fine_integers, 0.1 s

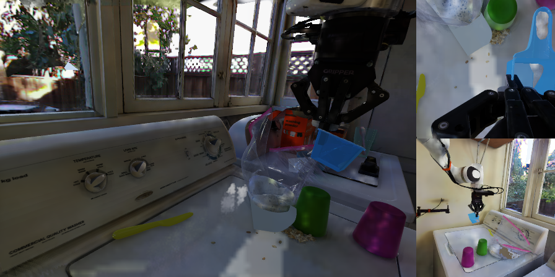R 491 345 232, 8 -6 -100, -97 -24 -6, 2. Camera 342 686 301, 78 -57 -26, -58 -81 7
49142,34479,23231,24707,-19328,1568,248

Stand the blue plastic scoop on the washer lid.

48327,36195,20248,23939,-18636,1583,0
